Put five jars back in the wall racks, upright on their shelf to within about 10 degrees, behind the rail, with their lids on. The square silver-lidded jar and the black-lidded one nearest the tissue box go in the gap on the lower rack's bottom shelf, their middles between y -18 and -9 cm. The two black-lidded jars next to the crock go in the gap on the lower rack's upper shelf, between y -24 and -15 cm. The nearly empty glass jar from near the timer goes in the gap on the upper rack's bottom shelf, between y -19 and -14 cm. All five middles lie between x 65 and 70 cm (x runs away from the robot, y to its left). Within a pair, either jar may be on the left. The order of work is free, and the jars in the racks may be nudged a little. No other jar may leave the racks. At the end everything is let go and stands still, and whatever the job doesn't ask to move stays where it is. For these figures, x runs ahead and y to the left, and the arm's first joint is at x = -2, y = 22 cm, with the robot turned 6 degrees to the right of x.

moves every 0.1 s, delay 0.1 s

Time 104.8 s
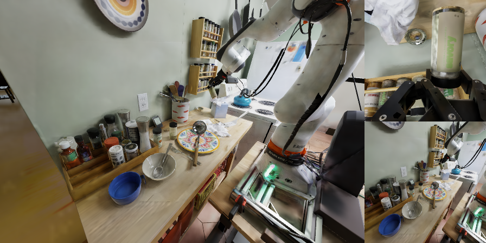C527 R559549505454576546424494435050e609455373

R497455516519484513490
R498449520522486517490
R500442525525488522490
R503437530527493525490
R504434533528497527490
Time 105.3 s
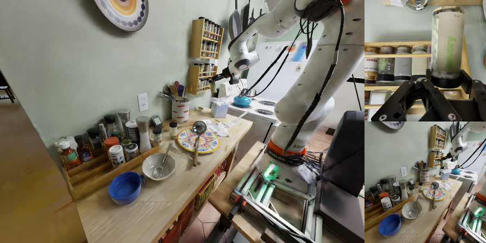C527 R561536512434551555434497425050e612454373

R502430537527500526490
R501428540525501524490
R499433538519500519490
R497439535514499514490
R495451524509498508490
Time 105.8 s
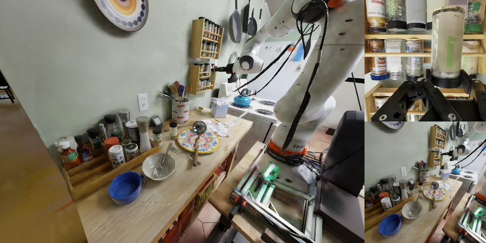C527 R564514523426512566433499426050e613455375

R494459515506498503490
R494471508504497502490
R495480505502497502490
R495487503501497501490
R495489502
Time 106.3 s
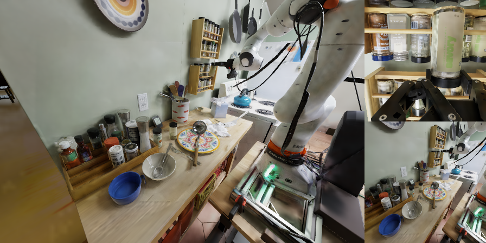C527 R564505528426505567433501426050e613455376

R495490502
R495489502
R496491502
R497495501
R498499501
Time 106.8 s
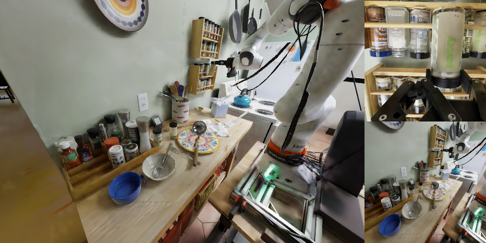C527 R563502528425504566434501425050e613455377

R498501500
R499502500
hold
hold
hold
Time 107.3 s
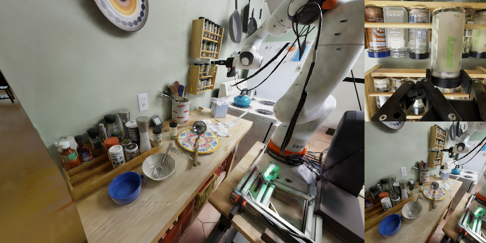C527 R563502528424504565435501424050e613455377

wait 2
R505490493504501504490
R510480487508501509490
R510471492512501514490
R509466496516502517490
R499469507518503518490
